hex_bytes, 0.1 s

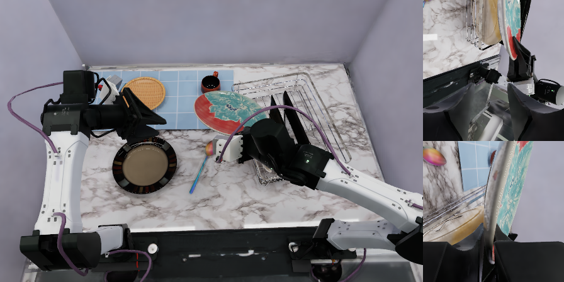R 97 693 435, -51 51 70, 0 -81 59, 9. L -137 621 409, 72 54 43, 49 -84 23, 44. Camera 953, 1 86 50, 100 -1 0

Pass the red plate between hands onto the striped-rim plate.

8427C082780481F7AFFFF80780D8027F97F980D7AA
